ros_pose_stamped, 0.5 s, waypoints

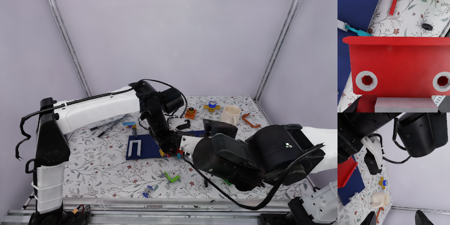R 149 -87 327, 93 23 -30, 33 -16 93, 45. L 202 21 175, -5 -26 -96, -85 -49 17, 64. Camera -173 6 660, 77 2 -64, 1 -100 -2
right_pose: {position: {x: 0.1490, y: -0.0872, z: 0.3268}, orientation: {x: 0.567, y: 0.571, z: 0.507, w: 0.309}}
right_gripper: {position: 0.0447}
left_pose: {position: {x: 0.2018, y: 0.0208, z: 0.1751}, orientation: {x: 0.862, y: -0.488, z: 0.046, w: 0.127}}
left_gripper: {position: 0.0640}

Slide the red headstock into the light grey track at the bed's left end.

right_pose: {position: {x: 0.1392, y: -0.0458, z: 0.1843}, orientation: {x: 0.468, y: 0.606, z: 0.510, w: 0.392}}
right_gripper: {position: 0.0441}
left_pose: {position: {x: 0.2014, y: 0.0214, z: 0.1741}, orientation: {x: 0.862, y: -0.488, z: 0.044, w: 0.126}}
left_gripper: {position: 0.0223}
